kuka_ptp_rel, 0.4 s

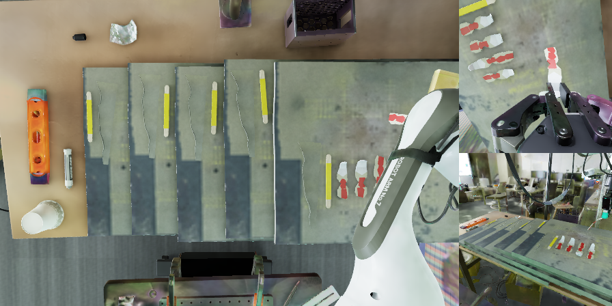R joints -16 44 -27 -64 18 104 65, 626 -408 231, -2 0 -100, 96 -28 -2, 16. Camera 614 9 1046, -6 -1 -100, 2 -100 1

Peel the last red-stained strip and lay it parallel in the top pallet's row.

PTP_REL {A1 3.01, A2 -5.64, A3 -3.94, A4 -10.53, A5 0.40, A6 4.06, A7 13.19}
GRIP(0.1)
